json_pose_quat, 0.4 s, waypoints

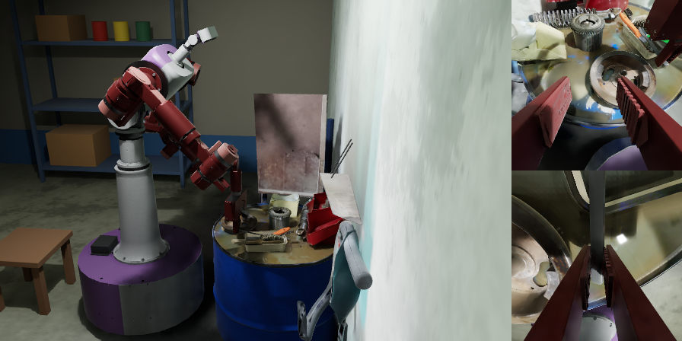R 321 -113 49, 0 0 -100, -17 -99 0, 9. L 239 87 156, 74 -21 -63, -27 -96 0, 38. Camera 572 -1778 923, -10 93 -34, 99 10 0
{"right": {"position": [0.321, -0.113, 0.049], "rotation": [0.002, 0.996, -0.084, -0.002], "gripper": 0.009}, "left": {"position": [0.239, 0.087, 0.156], "rotation": [0.061, 0.896, -0.123, 0.423], "gripper": 0.038}}

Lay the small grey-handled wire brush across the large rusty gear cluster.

{"right": {"position": [0.316, -0.110, 0.061], "rotation": [0.001, 0.997, -0.072, -0.002], "gripper": 0.000}, "left": {"position": [0.240, 0.087, 0.156], "rotation": [0.061, 0.896, -0.124, 0.423], "gripper": 0.039}}
